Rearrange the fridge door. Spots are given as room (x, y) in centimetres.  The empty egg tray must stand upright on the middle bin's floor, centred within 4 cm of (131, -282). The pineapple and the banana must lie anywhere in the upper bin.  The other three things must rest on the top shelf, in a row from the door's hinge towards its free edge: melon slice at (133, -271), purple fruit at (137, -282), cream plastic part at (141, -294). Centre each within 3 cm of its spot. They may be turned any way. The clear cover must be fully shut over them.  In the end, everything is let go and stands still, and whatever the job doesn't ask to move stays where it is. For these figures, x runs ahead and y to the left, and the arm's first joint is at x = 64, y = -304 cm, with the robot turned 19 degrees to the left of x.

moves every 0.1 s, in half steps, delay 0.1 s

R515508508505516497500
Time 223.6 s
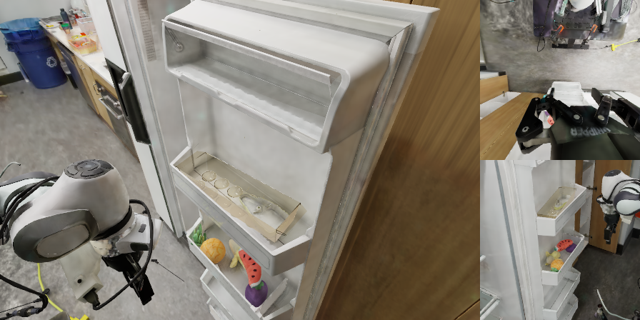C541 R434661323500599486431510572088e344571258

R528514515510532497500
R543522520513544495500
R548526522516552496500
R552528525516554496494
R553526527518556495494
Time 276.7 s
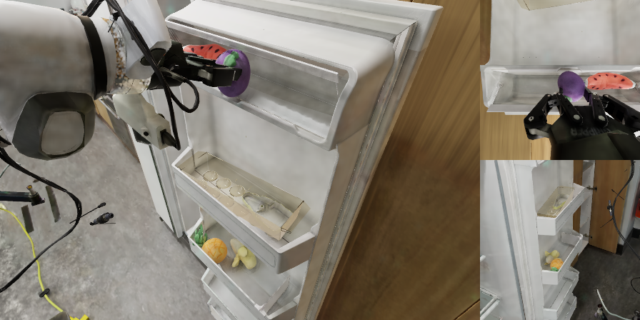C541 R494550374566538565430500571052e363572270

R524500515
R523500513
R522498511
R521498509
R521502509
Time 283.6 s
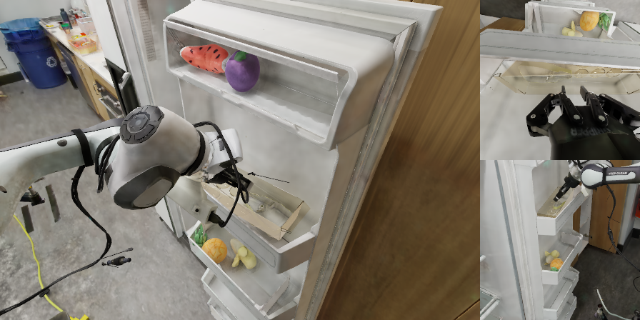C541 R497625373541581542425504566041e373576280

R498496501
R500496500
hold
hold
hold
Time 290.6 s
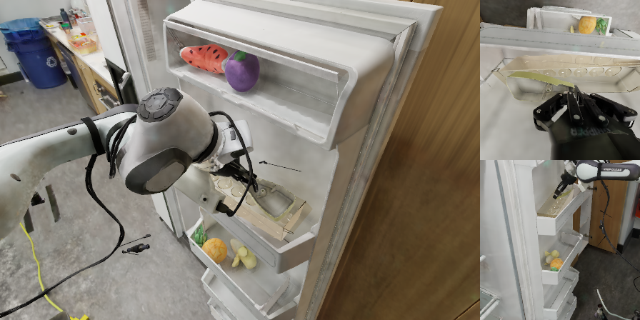C541 R499623375536585538425503566010e377579283

R467424477509494484490
R464414470511494483490
R460400458512494480490
R456390446512496480490
R456378433514496479490
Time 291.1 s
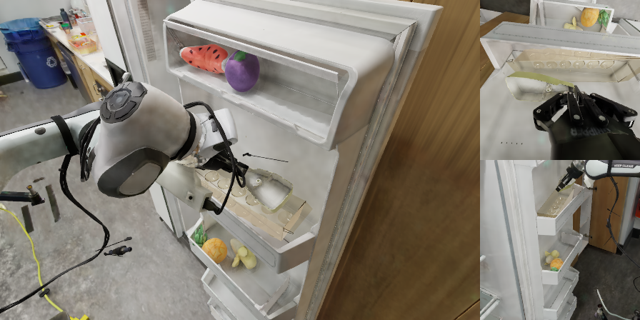C541 R496610371544578543425506566010e369575276

R453368423516496478490
R458362416518494475490
R463362409520494474490
R471362411524492473490
R477360415529490473490
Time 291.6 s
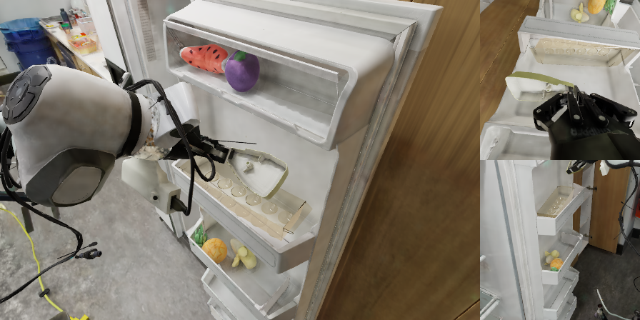C541 R491586359555566551426511566010e358571264

R489364431530488475490
R498366449531486477490
R509378479523488483490
R518388504517490489490
R517416516510492493490
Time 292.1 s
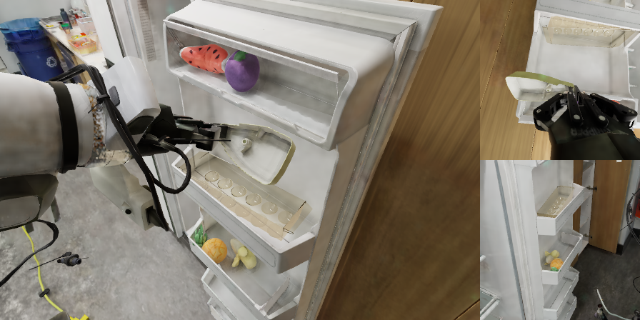C541 R490564347561548563425511565010e352571255

R515444519505494497490
R513468516502494499490
R510478511501494502490
R506478508501494502490
R505478504501494502490
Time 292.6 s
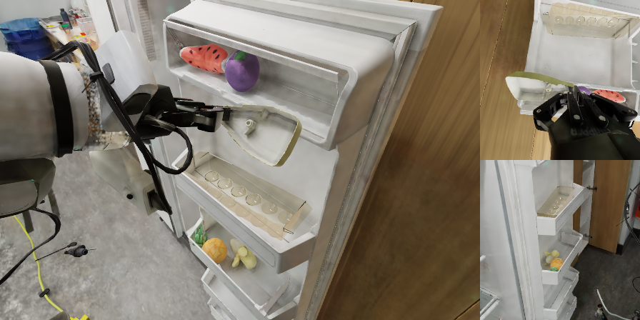C541 R492558349562545564425512565010e354571257

R504478503
R502482504
R501488502
R501496502
hold
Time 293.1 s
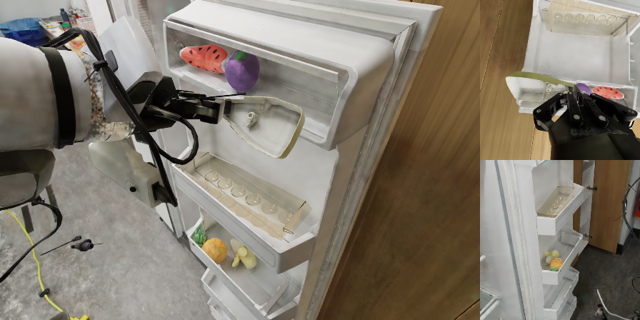C541 R492555349560545566423511563010e355571258

hold
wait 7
R513502516
R529502534501498502490
R543496552
R555490561502498504490
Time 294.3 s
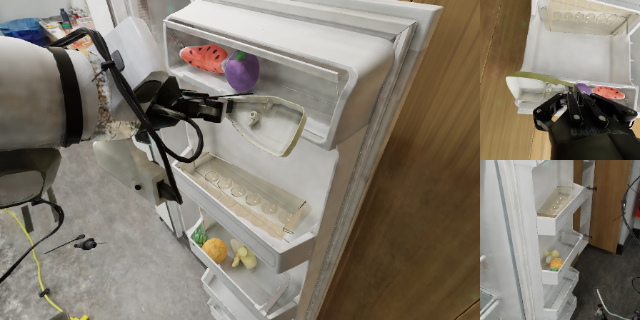C541 R493555351559545567422510562010e357571260

R563482564
R565476563
R551478545
R548480540
R546484535
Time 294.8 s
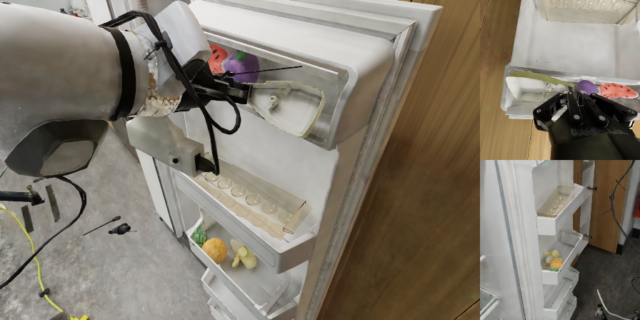C541 R501554361558546568421509561010e366573270

R535486524
R536492522
R535498520
R532500513
R531502511
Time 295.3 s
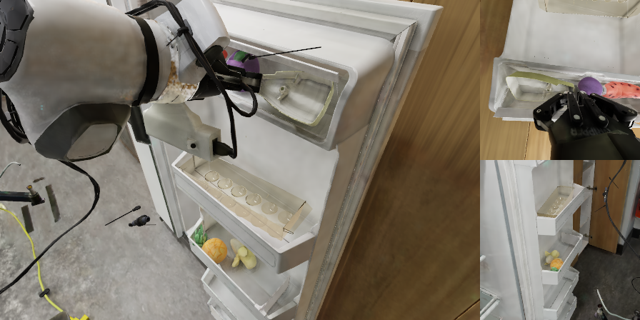C541 R505553366558545568421509561010e372575276

R528500510
R525500509
R524500507
R524502507
R523504506
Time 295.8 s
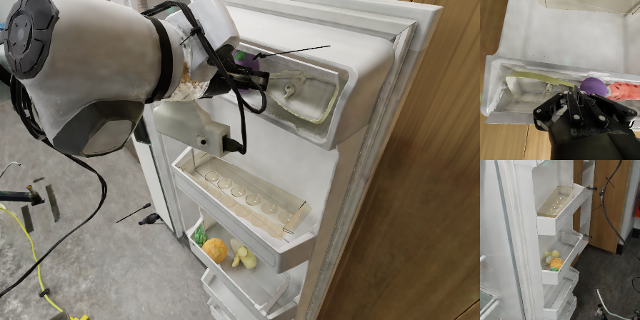C541 R508554369558545568421509561010e375577279

R522504502
R518502500
R514498497
R513496495500502500514
R512496496500502500512
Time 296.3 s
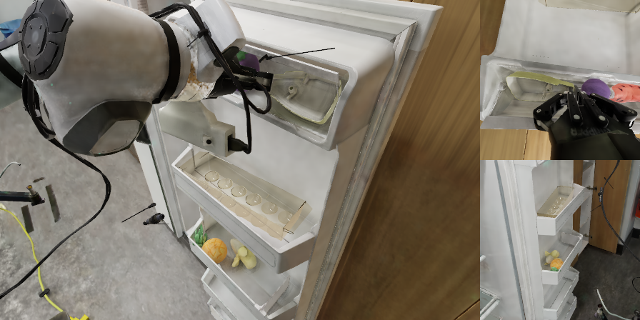C541 R510555370558546568421509561010e376577280

R512498496500502500512
R507500501501502502505
R504502503
hold
hold
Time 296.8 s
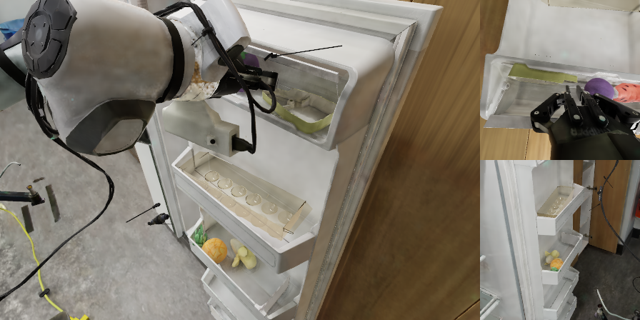C541 R511554369559546567422510562022e377578281

hold
hold
hold
hold
hold
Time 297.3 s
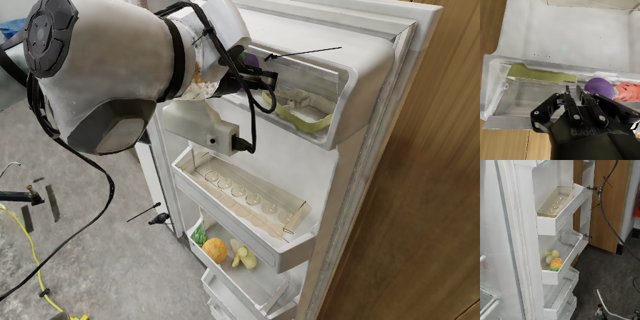C541 R511554370558546567422509562022e377578281

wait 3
R490494489
R480488479
R469482471
R461482464
R451484458498502501500
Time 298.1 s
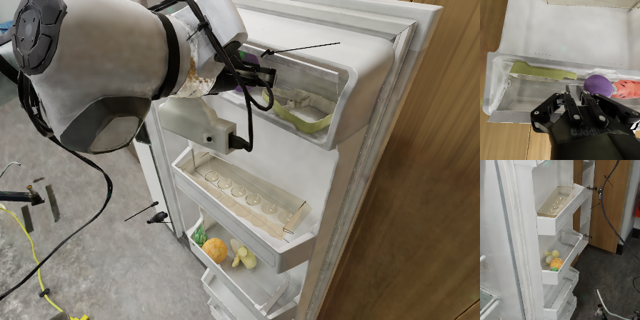C541 R510552368559545568422509562022e376577279

R444488457
R436482459500504500500
R430478462504506500500
R436466473506508499491
R443456483509510495491
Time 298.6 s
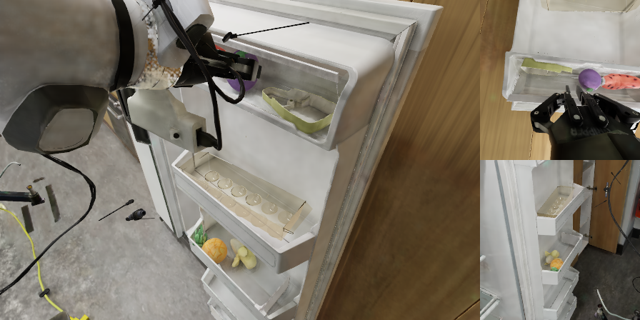C541 R502545362560544567424508564022e370574273

R460446496511510494485
R473440510514510493493
R494440523516510492488
R510440536517510489495
R522454538515510490495
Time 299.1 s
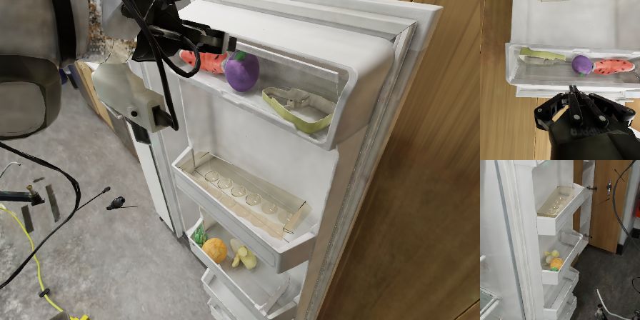C541 R495533362564537567427503568003e366573270

R531470538512508489500
R535482536509508491500
R528488528507506492500
R524490524507504492500
R520492521507502492500
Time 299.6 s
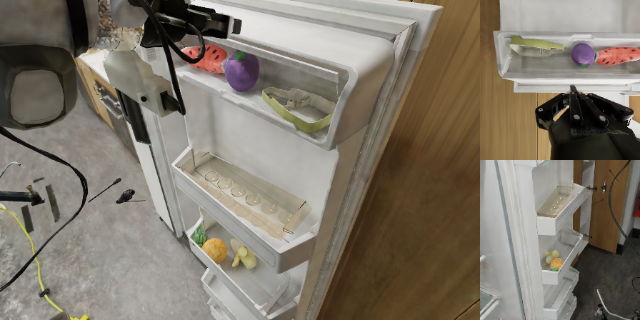C541 R498530367567531567429501570000e369574274

R518494522508502494500
R518496522508502494500
R518496522508502494500
R514494518506502494500
R510492515504500495500
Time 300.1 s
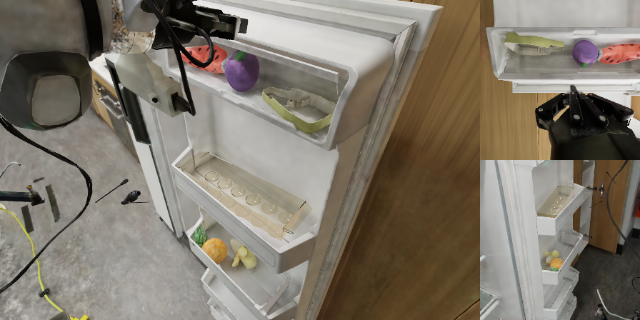C541 R501530369568529567430500571000e370575276

R507490510504500495500
R506490508504500495500
R506492508503500494500
R506494508
R506496506
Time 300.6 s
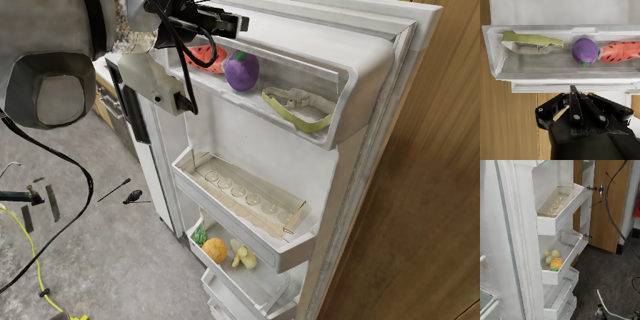C541 R501530370568528568430499571000e371575277

R503498505
hold
hold
hold
hold
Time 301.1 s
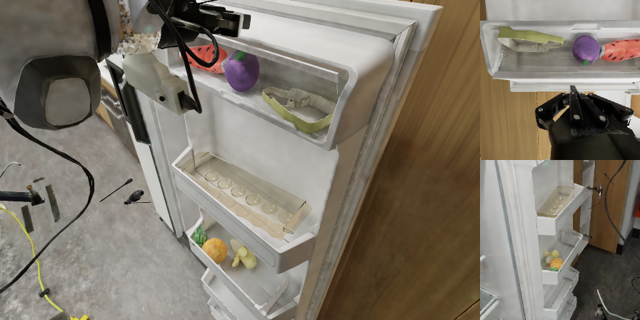C541 R502529371569525568430500571000e371575277

hold
hold
hold
hold
hold
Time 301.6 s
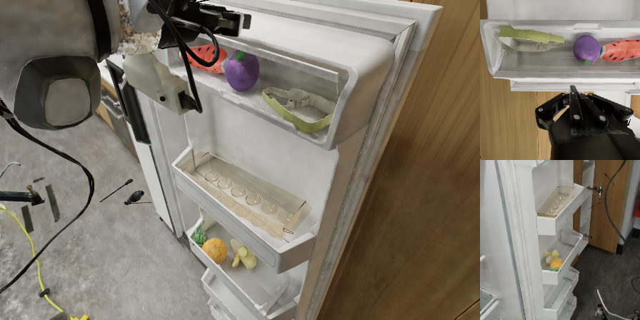C541 R502529371569525568430501571000e371575277

R500508500
R500516500
R498522496
R494526492
R483528484
R473530478
R461532469
R452536464
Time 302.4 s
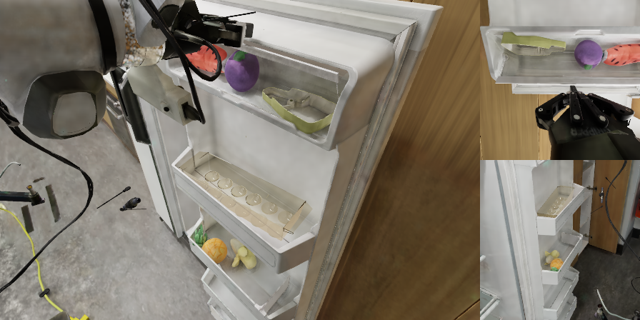C541 R502533370570525567430501572000e369574276

R448542462
R445550464
R447560469
R451566472
R455570479
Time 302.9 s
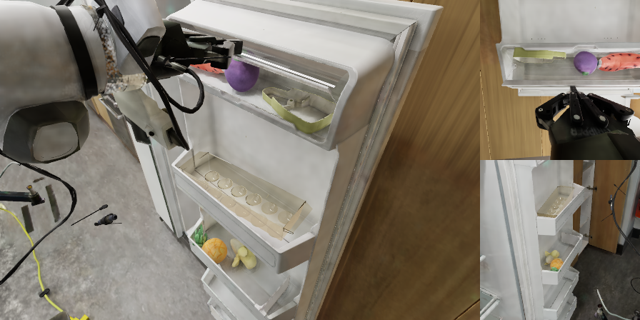C541 R498538364570524568430500572000e363572268

R458572481
R461572487
R464572492
R459554486
R449538477
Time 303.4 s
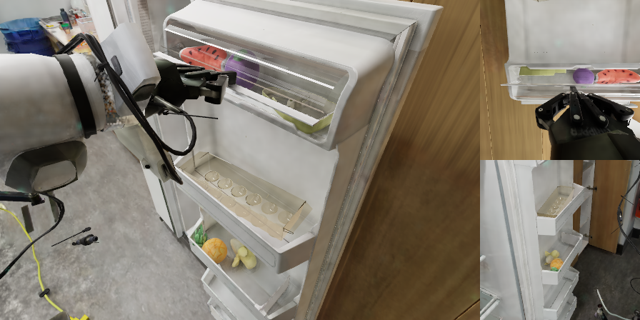C541 R495549361570525567431501572000e358571262

R438512465
R433496459
R433490459
R439492462
R447498469494500501500
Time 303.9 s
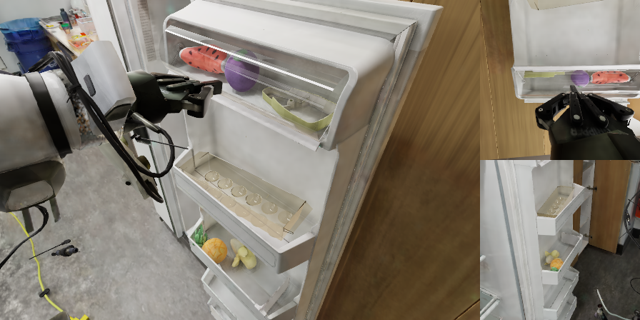C541 R489549355569524568430499572000e352571256

R456502476492500502500
R463506481493500504500
R467506486494500506500
R467506486496500505500
R467506486496500505500
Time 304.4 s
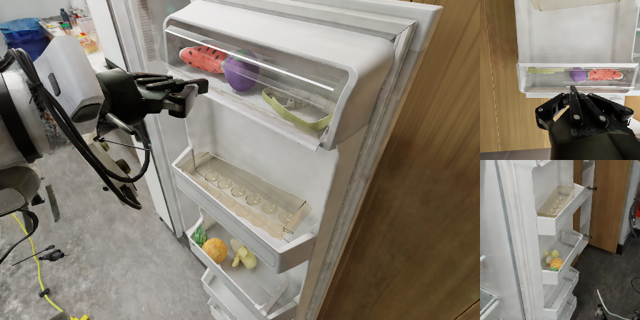C541 R484547351570523568430501571000e348571252

R468506487497500506500
R472508490495500507500
R476512493494500506500
R479512495494502506500
R481514499494502506500
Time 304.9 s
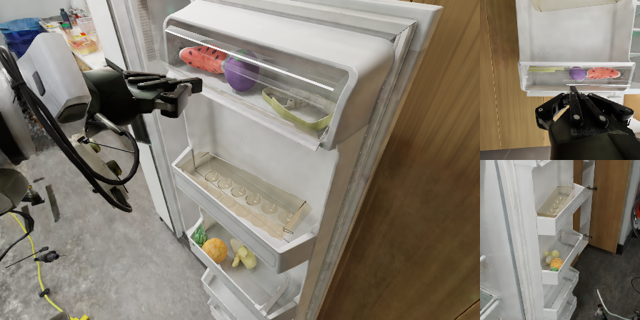C541 R483545350569523568430501571000e347571250

R481514499496502505500
R481514499497500506500
R483512498497500506500
R489506497
R494502497
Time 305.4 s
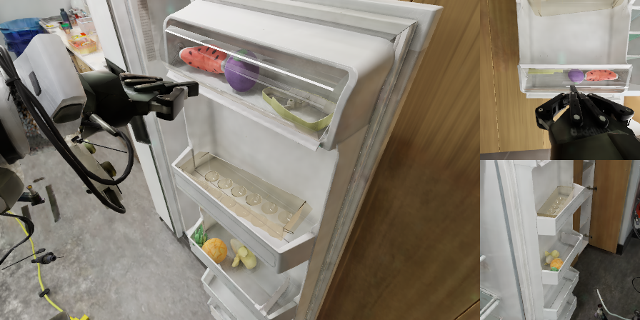C541 R481547350569526568430501571000e345571250

hold
hold
hold
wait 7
R505514502500508509500
R509528500500514521500
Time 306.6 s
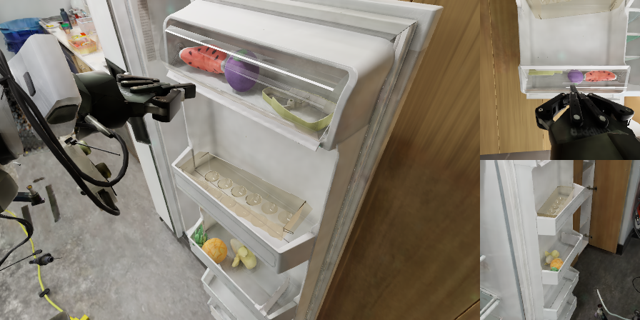C541 R480547349569527567430500571000e344571249

R512548501497522533514
R516558501499526541500
R521562500500530543500
R523562501503532544495
R524562503503532544495
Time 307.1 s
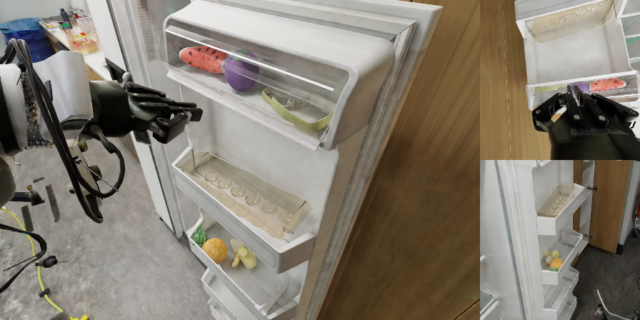C541 R480558349569544557442486580013e342571254

R525564505505532543500
R523564506505534543505
R524566507506534542500
R523566510506534542505
R523568513506534542500
